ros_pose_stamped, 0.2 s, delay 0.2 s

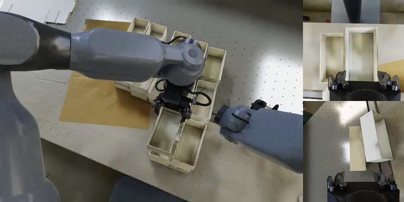R 583 -219 128, 59 -34 -73, -75 10 -65, 71. L 410 65 209, -13 -1 -99, -5 100 0, 77. Camera 115 7 967, 39 16 -90, 38 -92 0
right_pose: {position: {x: 0.5828, y: -0.2193, z: 0.1279}, orientation: {x: -0.579, y: 0.729, z: -0.339, w: 0.136}}
right_gripper: {position: 0.0706}
left_pose: {position: {x: 0.4102, y: 0.0652, z: 0.2090}, orientation: {x: 0.023, y: -0.998, z: 0.002, w: 0.063}}
left_gripper: {position: 0.0768}

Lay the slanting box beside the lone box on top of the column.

right_pose: {position: {x: 0.6053, y: -0.2268, z: 0.1008}, orientation: {x: -0.580, y: 0.729, z: -0.341, w: 0.123}}
right_gripper: {position: 0.0699}
left_pose: {position: {x: 0.4105, y: 0.0657, z: 0.1851}, orientation: {x: 0.023, y: -0.998, z: 0.001, w: 0.063}}
left_gripper: {position: 0.0731}
